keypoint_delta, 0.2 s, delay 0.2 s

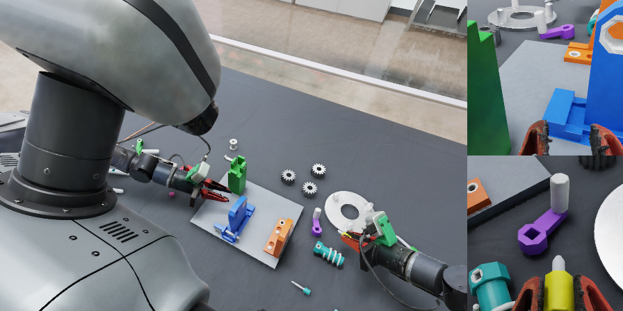R 281 633 284, -51 54 67, 85 18 50, 13. L -23 638 411, 95 19 -25, -25 1 -97, 20. Camera 696, 0 76 66, 100 0 0

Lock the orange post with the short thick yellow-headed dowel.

R475474513528526501507522484 L500500500501500505499500496
